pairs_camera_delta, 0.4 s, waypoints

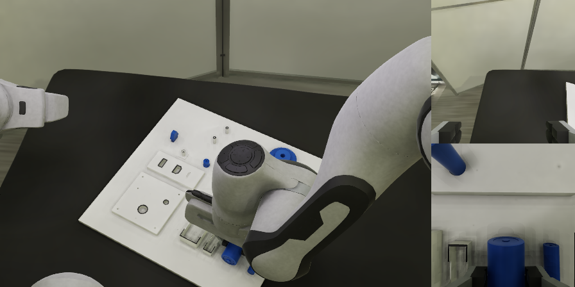R 38 193 1014, 0 61 79, 88 38 -29, 32. L -359 -79 1005, 7 -12 99, 100 7 -6, 76. Camera 955, 0 -61 -79

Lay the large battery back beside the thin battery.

R: position x=+1 y=+0 z=-2 rotation rx=+0.0 ry=-0.3 rz=-0.4 grip=+14 | L: position x=+0 y=+0 z=+0 grip=+2
